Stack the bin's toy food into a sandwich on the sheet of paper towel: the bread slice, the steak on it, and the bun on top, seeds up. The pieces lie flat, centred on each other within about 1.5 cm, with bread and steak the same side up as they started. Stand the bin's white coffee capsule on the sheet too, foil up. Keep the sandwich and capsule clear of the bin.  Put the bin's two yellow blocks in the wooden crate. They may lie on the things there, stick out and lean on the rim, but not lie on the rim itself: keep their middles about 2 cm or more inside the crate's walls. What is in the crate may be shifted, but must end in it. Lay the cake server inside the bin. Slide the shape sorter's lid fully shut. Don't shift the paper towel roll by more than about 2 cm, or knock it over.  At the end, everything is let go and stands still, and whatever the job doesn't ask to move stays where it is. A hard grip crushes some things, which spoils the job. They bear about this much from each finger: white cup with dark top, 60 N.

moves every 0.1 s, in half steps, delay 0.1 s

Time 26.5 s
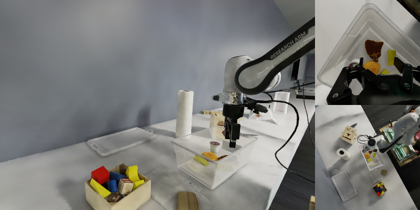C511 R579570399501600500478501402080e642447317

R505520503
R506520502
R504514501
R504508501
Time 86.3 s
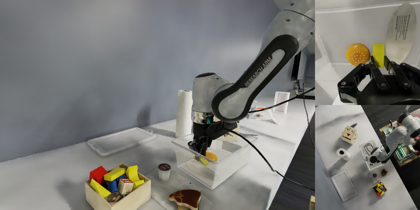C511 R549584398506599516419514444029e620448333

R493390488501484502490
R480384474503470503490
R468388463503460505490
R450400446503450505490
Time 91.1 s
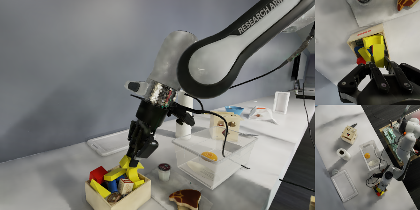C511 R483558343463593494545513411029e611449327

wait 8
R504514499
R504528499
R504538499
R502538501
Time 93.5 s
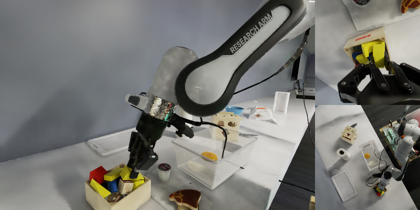C511 R483567344463593494544512411029e606451329

R499508498
R499508498
R499506498
R499504498
hold
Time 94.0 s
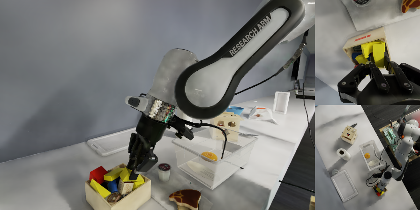C511 R483568343463593494544513411029e606451329

hold
hold
hold
R499498502500500500514
R499498502500500500510
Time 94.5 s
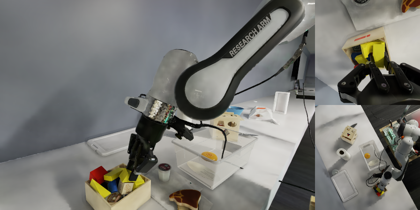C511 R483568343463593494545513411029e606451329

R499498502500500500510
hold
hold
hold
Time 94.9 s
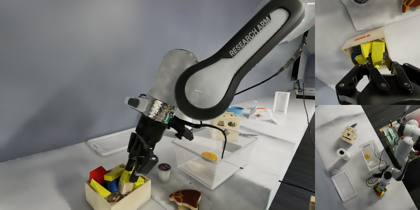C511 R483568343463593494545513411039e606451329

hold
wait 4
R500470500
R501440498
R506430500501504498500
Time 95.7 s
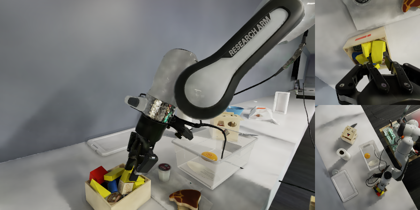C511 R482567344462592495544513411039e606451329

R514430502500508494500
R527442507500512492500
R535454515501514490500
R555464533501520488500
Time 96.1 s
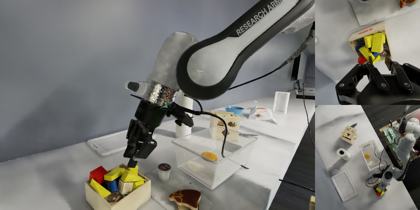C511 R482557344461592495542513410039e611449327

R573468546501526488500
R566478540501522488500
R577486545501524488500
R586492549501526488500
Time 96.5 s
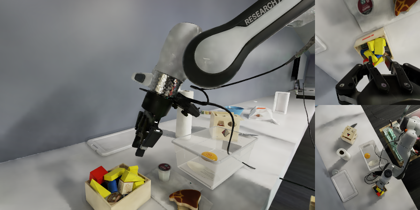C511 R487553350463593498534511407039e617448326

R597494556502530486500
R586496549501526488500
R588498550501526488540
R592500551499528487540
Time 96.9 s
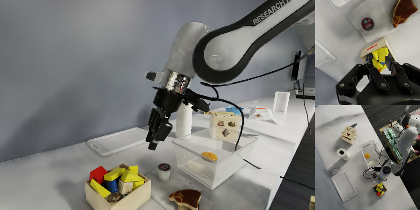C511 R496552357467594502523510403040e623447325

R599504557499530487540
R585504547499524487537
R587504548499526487528
R589506548499528487520
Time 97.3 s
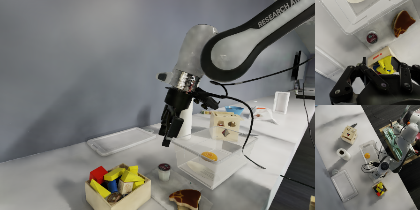C511 R506552365471595504512508401072e628447324

R597506554499530487511
R583506545499526489500
R585504545499526489500
R589504548499528489500
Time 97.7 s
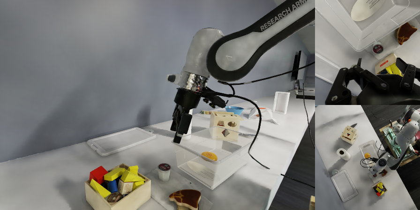C511 R516553373474596506500506400087e632446322

R595506554497530487500
R583504545499526489500
R583504545499526489500
R585506545497528489500
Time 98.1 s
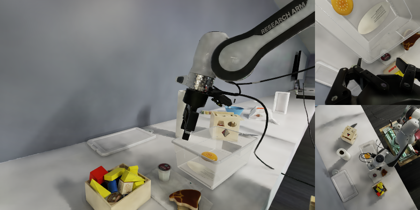C511 R526554381478597507488505401087e635447321

R594506551497530489500
R582506542497526489500
R584506543497526489500
R586508543497528489500
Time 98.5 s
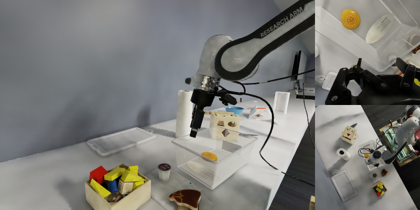C511 R536555389482598507477503403087e637447320

R592510551495530488500
R580508542497526489500
R580516542496526491500
R580524542494528490500
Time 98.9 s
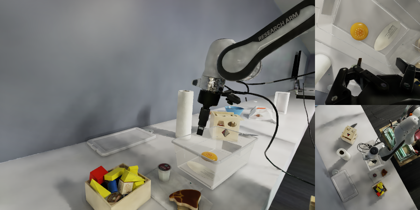C511 R545556396485599507465502406087e638447320

R574526534494526490500
R570538533495526488500
R561548528495524488500
R546544520496520491500
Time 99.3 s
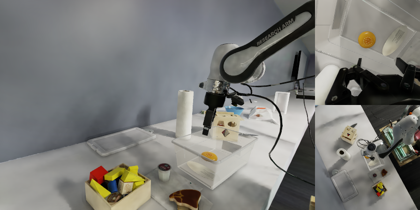C511 R554560402488599506455500411087e638447320

R535548517496516491500
R525548517500514494500
R520548518500512494500
R519546515502510494500
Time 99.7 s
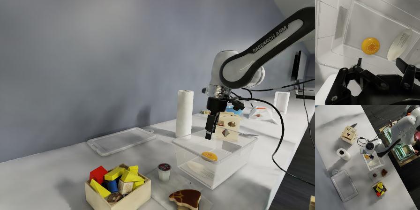C511 R559565404490599504449499414087e636447323

R517536513501508496500
R513530512501508496500
R512528509503506497500
R511528507503506497500
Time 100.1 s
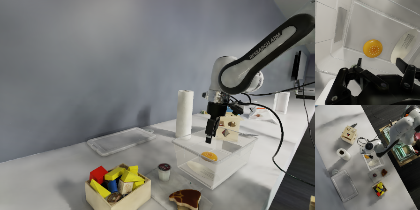C511 R560570405491600504448498415087e633446325

R511528507503504497500
R511530505501504496500
R511526507
R511520507
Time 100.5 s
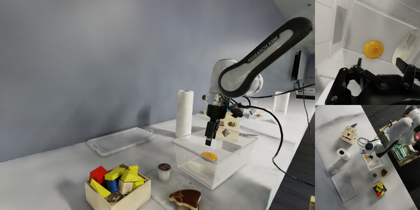C511 R560572405492600504447499415087e632447326

R509514506
R509510506
R507508506
R507508506
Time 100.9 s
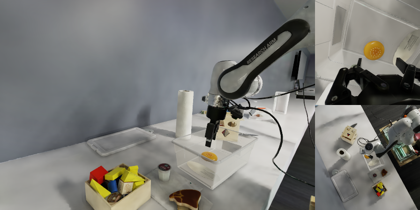C511 R560573405492600503447499415087e631447327

R507508504
R504506501
R501504498
R499502498
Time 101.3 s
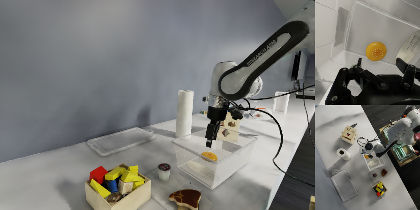C511 R561574406493600504446500416087e631447328

R497500497
hold
hold
hold
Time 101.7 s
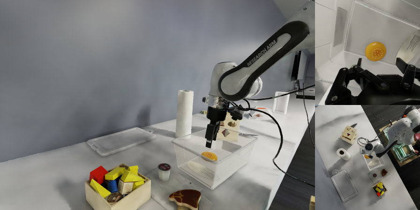C511 R561575406493600504446500416087e631447328

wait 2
R500522500
R500542500
R500556500
R500548500
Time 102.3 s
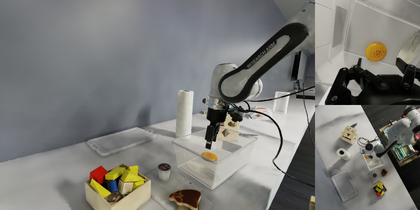C511 R561577406493600505446500416087e630447329

R498542499
R498536501
R498530501
R498528499
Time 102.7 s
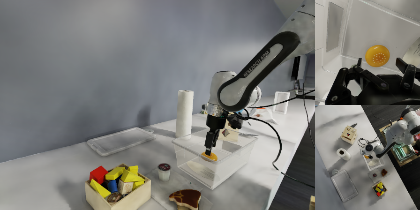C511 R561583406493600505446501416087e626447332

R498522499
R496520499
R496520499
R496522499
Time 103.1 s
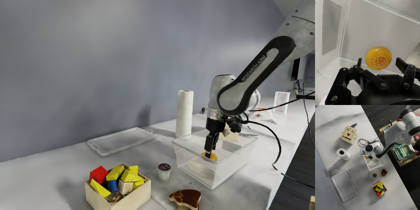C511 R561587406494600505446501416087e624448335

R496520499
R499514498
R497508497
R497504497
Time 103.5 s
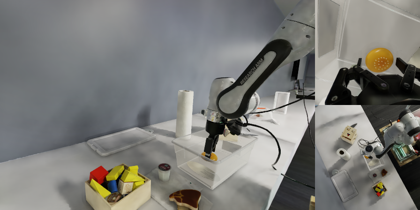C511 R561589406494600505446501416087e623448336

R497502497
R496502499
hold
R498502499499500502460
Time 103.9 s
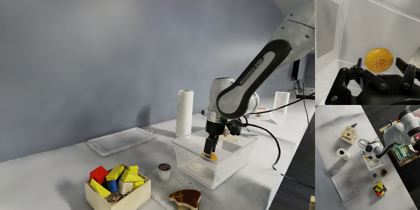C511 R561589406493600505445501416087e622448336

R500502500500500500460
R500500500500500500460
R500500500500500500460
R500500500500500500460
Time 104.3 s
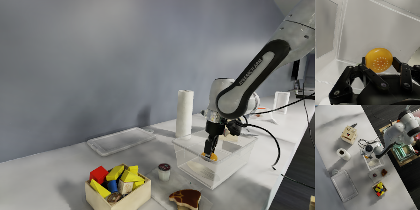C511 R561589406493600505445500416071e622448336

R500500500500500500460
R500500500500500500460
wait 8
R498472493
R497442489
R489414472500510500490
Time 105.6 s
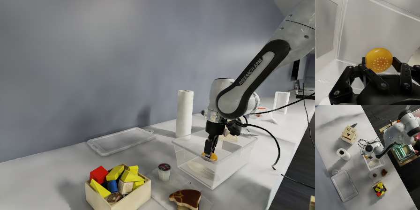C511 R561589406493600505445500416071e623448335

R483394456500518500490
R471382430499530498490
R463380412499538498490
R462398407501538496490
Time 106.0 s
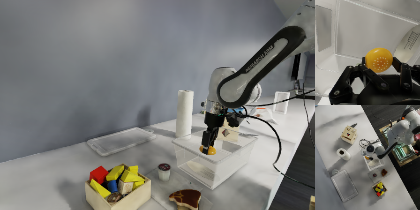C511 R556578401491600505439499421071e629447328

R464416408501536496490
R469432413502534494490
R482452433500528494490
R480458433500528494490
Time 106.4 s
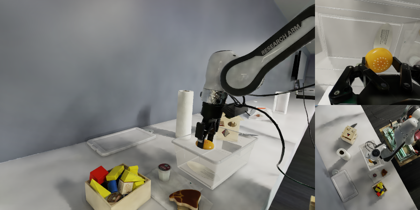C511 R548566388492599507427499431071e636447319

R476460432499530496490
R468458423499532496490
R474462433499528496490
R473462431499528496490
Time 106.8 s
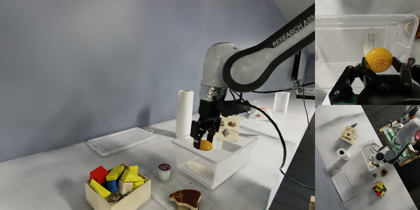C511 R543563378493599507419499441071e638447315

R471462428499530496490
R464460422499532496490
R472464433500528494490
R470466432500528494490
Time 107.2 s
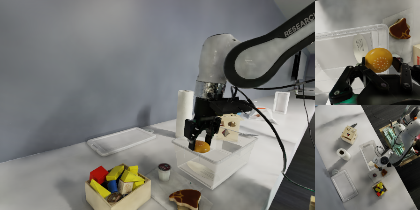C511 R537559368493599508413498451071e638447313

R471468430500530494490
R472470433499528496490
R470482432499528496490
R472492435498528493490
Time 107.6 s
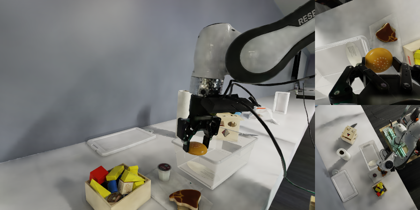C511 R531557358494599509408498461071e637447311

R474512440498528493490
R475526446498528493490
R475548452498530493490
R474564458499530496490
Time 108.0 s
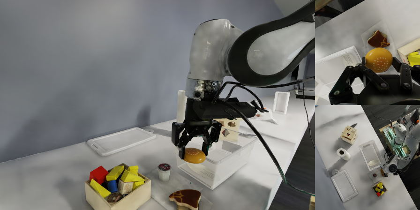C511 R527559349496600509404498472071e635447311

R477578471499526496490
R481582485501522496490
R490576499503518497490
R495564505503514497490
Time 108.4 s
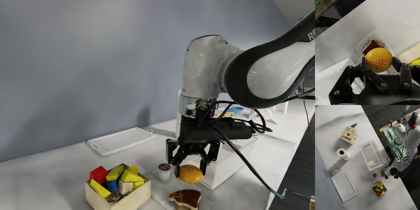C511 R524569343498600507402499483071e627447315

R496550507505510497490
R498540508505508497490
R499532510504506499490
R499526510504504499490
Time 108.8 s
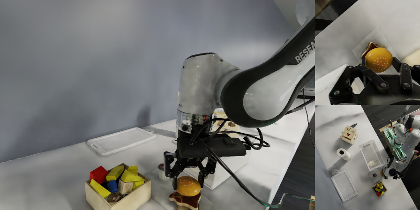C511 R523577342498600506401499486071e621447319

R501522511506504500490
R502518509507504498490
R502518509507504498490
R502518509504504499490
